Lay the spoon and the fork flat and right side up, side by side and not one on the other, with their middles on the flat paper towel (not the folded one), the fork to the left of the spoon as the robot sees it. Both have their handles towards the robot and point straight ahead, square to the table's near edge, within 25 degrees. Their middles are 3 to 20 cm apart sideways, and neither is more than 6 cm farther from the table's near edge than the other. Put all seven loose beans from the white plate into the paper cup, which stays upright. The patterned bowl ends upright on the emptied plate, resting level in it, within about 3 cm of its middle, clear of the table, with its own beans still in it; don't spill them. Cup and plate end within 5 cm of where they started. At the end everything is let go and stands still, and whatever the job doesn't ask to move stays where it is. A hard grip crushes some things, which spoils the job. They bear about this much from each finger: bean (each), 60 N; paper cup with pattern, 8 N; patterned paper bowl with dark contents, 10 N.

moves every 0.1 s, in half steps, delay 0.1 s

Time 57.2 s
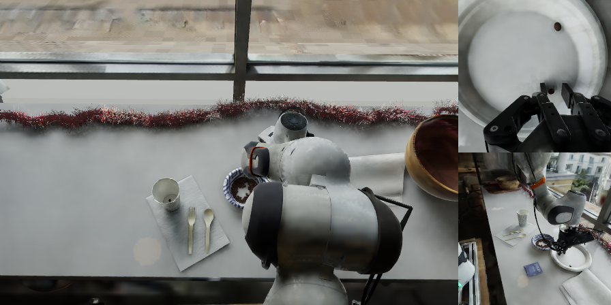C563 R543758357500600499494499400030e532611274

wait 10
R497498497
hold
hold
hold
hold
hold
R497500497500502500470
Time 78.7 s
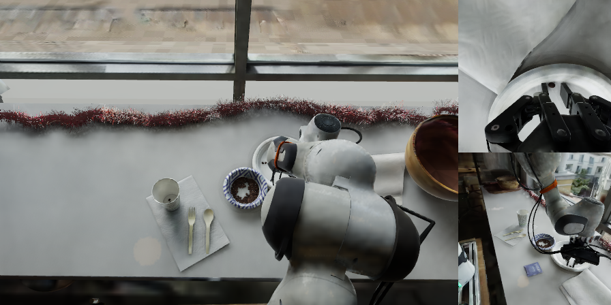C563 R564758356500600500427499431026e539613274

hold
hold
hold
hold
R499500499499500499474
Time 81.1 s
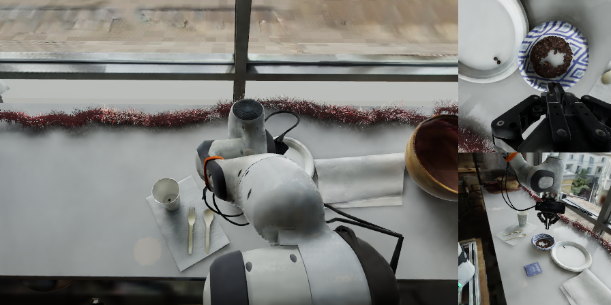C563 R507730349500600501440501420008e519598251

R323442431499488501492
R324450432497488500492
R324468435497490500492
R321480440496490501492
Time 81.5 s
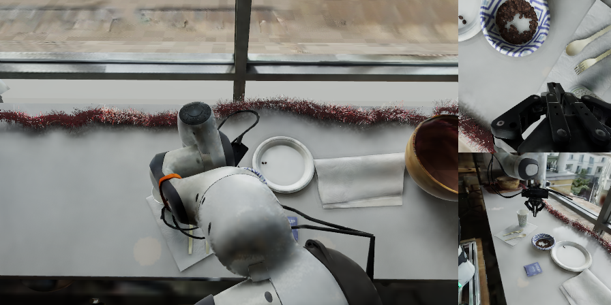C563 R479723341500600502447502415008e513597244

R346510450496492501492
R369540462494494500492
R419572478494496500492
R453592496
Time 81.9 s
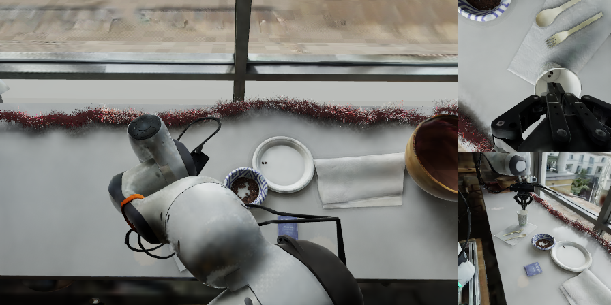C563 R455723333500600502452502412008e510598245

R478586506
R491570508
R494544508
R497524508
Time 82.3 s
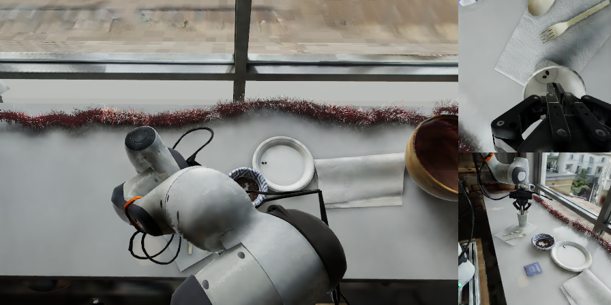C563 R451736332500600500453499412008e509601255

R498508507
R498500507
R500498506
R501498504
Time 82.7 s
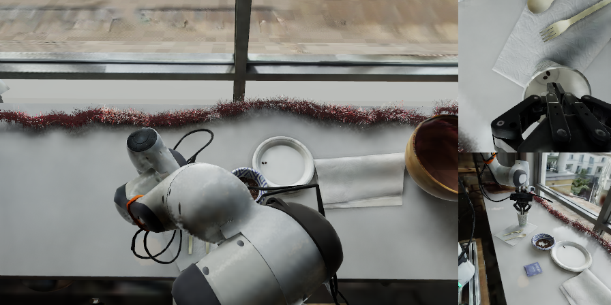C563 R451738332499600499452499412008e509602258

hold
hold
hold
hold
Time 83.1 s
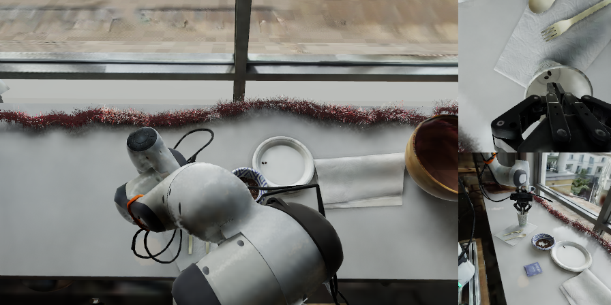C563 R451738333500600500452499412008e509602258

hold
hold
hold
hold
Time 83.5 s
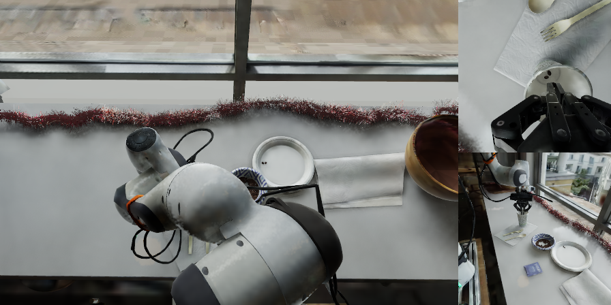C563 R451738333500600500452500412008e509602258

hold
R500498500500500500522
R500498500500500500522
R500486500500500500522
R500474500500500500513
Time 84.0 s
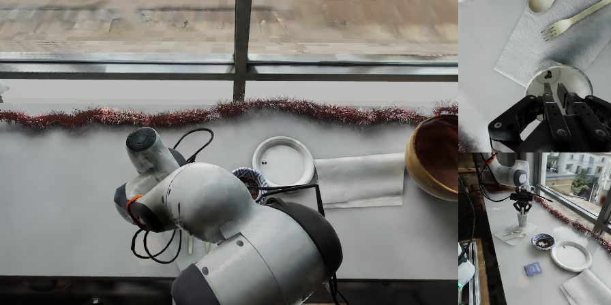C563 R451737333500600500452500412021e509602257

R506444500500500500505
R514414501
R552404510499496499500
R588404520499492499500
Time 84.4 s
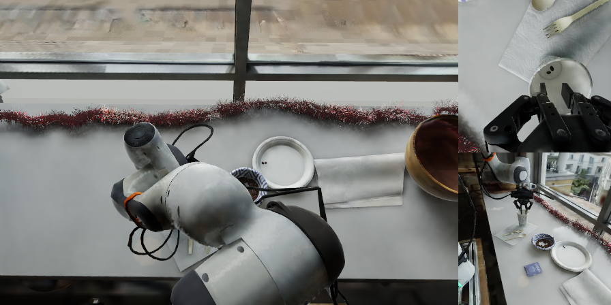C563 R451732335499600501451501413030e509601255

R634434536497488500500
R665464546494486500500
R679500550494482500500
R680524548493478501500
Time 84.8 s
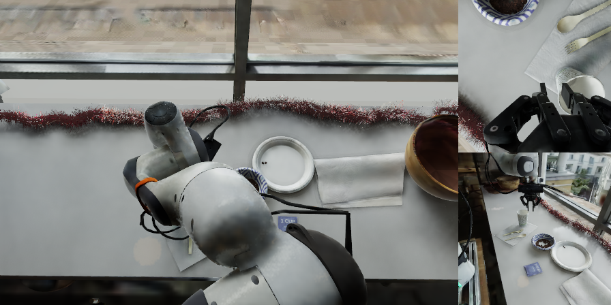C563 R468722344501600503456503410030e512598249

R672542545494476503500
R663552550496474504500
R655564557496474504500
R654572564498474504500
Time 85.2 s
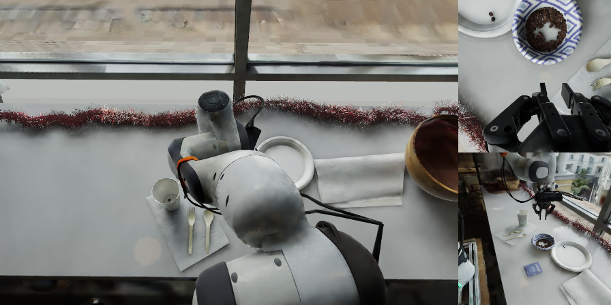C563 R496726352501600501464501407030e517599253

R651580569498476504500
R649586573498476504500
R636592571498478504500
R624594569500480503500
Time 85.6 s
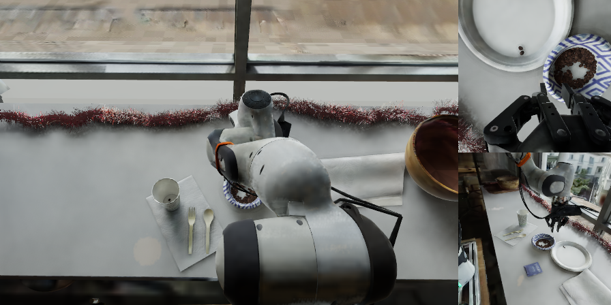C563 R520737360501600500474500404030e524604263

R592590558500486503500
R567584548500490503500
R535570533500492503500
R516558524500494503500
